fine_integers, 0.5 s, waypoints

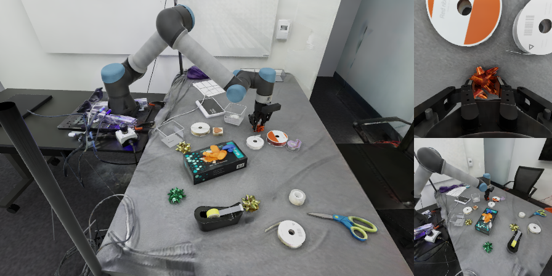R 756 -73 22, 0 0 -100, -87 -50 0, 38. Camera 566 -1029 683, -7 78 -62, 100 8 0
75605,-7266,2240,-27159,15782,-2,3752

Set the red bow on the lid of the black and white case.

75545,-7222,2812,-27241,15761,35,0
